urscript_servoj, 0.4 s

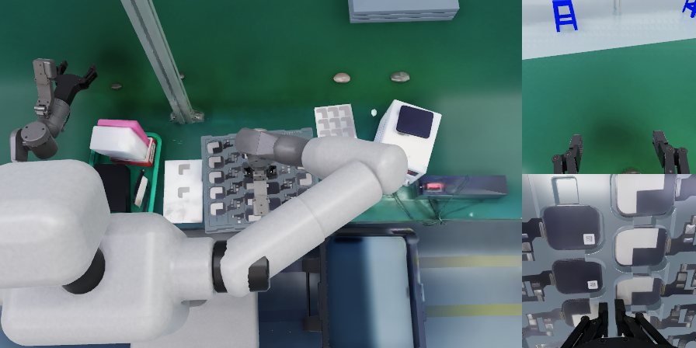R joints 85 58 -129 -109 -44 -24 44, 282 -268 35, 0 0 -100, -5 100 0, 8. L joints 0 8 1 -104 -7 30 -8, 563 211 199, 94 -17 -29, -17 -99 2, 72. Camera -51 -267 1243, 27 0 -96, -3 -100 -1
servoj([1.4779, 1.0120, -2.2509, -1.9058, -0.7739, -0.4259, 0.7679]) # right
rq_move(228) # right
servoj([0.0044, 0.1376, 0.0141, -1.8073, -0.1250, 0.5210, -0.1336]) # left
rq_move(0) # left

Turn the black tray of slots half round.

servoj([1.4195, 1.0114, -2.2077, -1.8863, -0.7992, -0.4290, 0.7693]) # right
rq_move(255) # right
